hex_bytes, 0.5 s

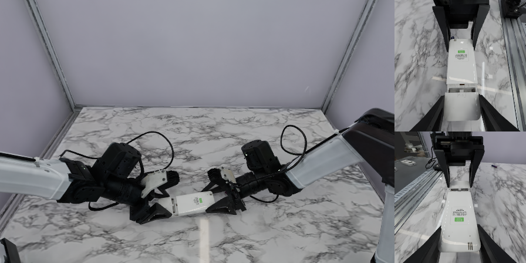R 34 571 375, -90 40 -17, -18 1 98, 55. L -79 561 355, 72 68 13, 19 -2 -98, 54. Camera 638, 1 65 76, 100 -1 0

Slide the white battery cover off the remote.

8067F981F7E47EC811DB56787E46A380F7F58157E4
